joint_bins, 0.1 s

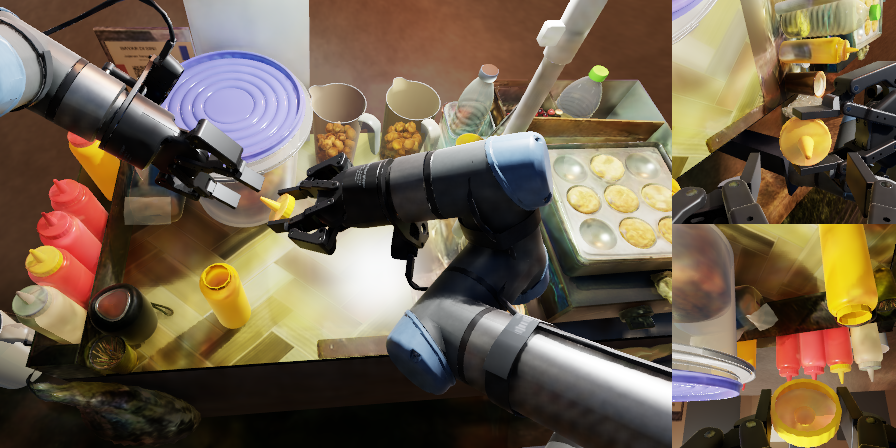R joints -47 -83 -136 1 116 160, 379 28 280, 22 80 -55, -96 27 0, 46. L joints -75 -85 -105 -114 46 44, 392 75 309, -22 -78 -59, -16 -57 81, 60. Camera 75 3 766, 50 -8 -86, -7 -100 5

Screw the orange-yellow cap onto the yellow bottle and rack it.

128 128 128 128 128 128 15 124 129 124 135 126 124 174
